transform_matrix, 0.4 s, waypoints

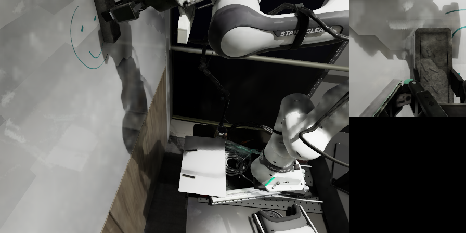R 571 21 731, 92 -3 -38, 3 100 0, 45. Camera 343 506 936, 10 -66 -75, -99 -16 0
matrix: -0.384 0.033 0.923 0.571 0.017 0.999 -0.029 0.021 -0.923 0.005 -0.384 0.731; gripper: 0.045

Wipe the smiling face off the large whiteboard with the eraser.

matrix: -0.367 0.029 0.930 0.580 0.012 1.000 -0.027 0.084 -0.930 0.002 -0.368 0.739; gripper: 0.005
